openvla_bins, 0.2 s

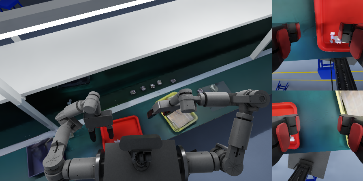R 155 180 1215, -19 38 90, 96 -10 25, 106. L -251 351 1226, -3 71 70, 99 -8 12, 106. Camera 1293, -2 -53 -85

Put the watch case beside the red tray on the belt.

131 126 127 128 128 128 255 128 128 128 128 128 128 255
